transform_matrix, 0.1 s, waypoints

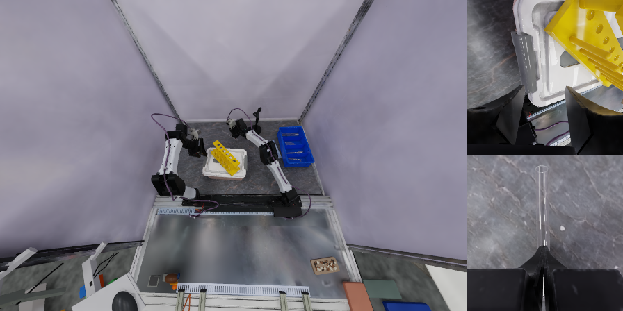R 559 71 36, 48 62 -62, 79 -61 0, 0. L 254 249 220, 23 -45 -86, -12 -90 43, 51. Camera -164 12 955, 49 4 -87, 1 -100 -4
right matrix: 0.376 0.792 0.482 0.559 0.491 -0.611 0.621 0.071 0.786 0.003 -0.619 0.036; gripper: 0.000
left matrix: 0.966 -0.117 0.233 0.254 -0.001 -0.895 -0.446 0.249 0.260 0.430 -0.864 0.220; gripper: 0.051

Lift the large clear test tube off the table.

right matrix: 0.396 0.790 0.467 0.559 0.506 -0.613 0.607 0.070 0.766 -0.004 -0.643 0.045
left matrix: 0.966 -0.109 0.235 0.254 0.005 -0.899 -0.438 0.249 0.259 0.424 -0.868 0.220; gripper: 0.050
